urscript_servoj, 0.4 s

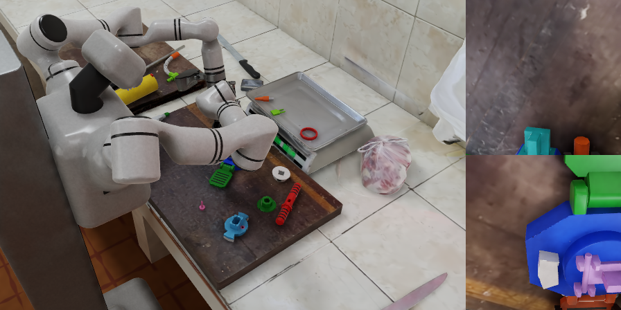R joints 67 102 -136 -82 -138 -63 52, 432 38 57, 46 29 -84, -51 86 1, 49. L joints -66 -95 114 50 98 84 27, 385 68 58, -8 -35 -93, 83 49 -26, 23. Camera -221 -833 1010, 42 60 -68, 82 -58 0
servoj([1.1655, 1.7753, -2.3747, -1.4282, -2.4008, -1.0978, 0.9113]) # right
rq_move(53) # right
servoj([-1.1455, -1.6530, 1.9919, 0.8701, 1.7070, 1.4686, 0.4794]) # left
rq_move(161) # left

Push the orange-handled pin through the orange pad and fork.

servoj([1.2213, 1.7859, -2.3517, -1.3448, -2.3131, -1.1216, 0.8554]) # right
rq_move(107) # right
servoj([-0.9869, -1.5075, 1.9316, 1.1953, 1.6752, 1.5003, 0.3784]) # left
rq_move(160) # left
